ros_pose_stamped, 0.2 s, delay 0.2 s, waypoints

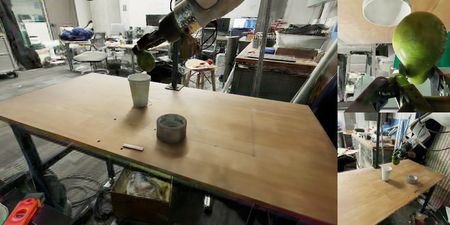R 595 -3 228, -2 86 -52, -100 -3 0, 36. Camera 60 -362 320, 81 37 -46, 43 -90 2
pose: {position: {x: 0.5954, y: -0.0034, z: 0.2280}, orientation: {x: -0.625, y: 0.607, z: 0.350, w: 0.344}}
gripper: {position: 0.0355}

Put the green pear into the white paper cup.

pose: {position: {x: 0.5983, y: -0.0054, z: 0.2235}, orientation: {x: -0.621, y: 0.609, z: 0.352, w: 0.346}}
gripper: {position: 0.0002}
